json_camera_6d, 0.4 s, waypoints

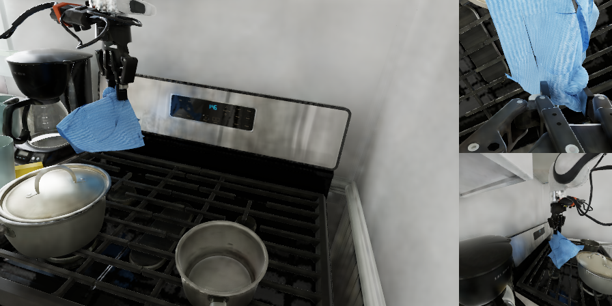R -262 -140 682, -10 91 40, -75 -33 57, 33. Camera 474, 10 -90 -43
{"arm": {"position": [-0.262, -0.140, 0.682], "rotation": [-0.654, 0.246, -0.716, -0.750, -0.332, 0.572], "gripper": 0.033}}

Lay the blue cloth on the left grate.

{"arm": {"position": [-0.265, -0.131, 0.758], "rotation": [-0.672, 0.259, -0.694, -0.734, -0.356, 0.578], "gripper": 0.000}}
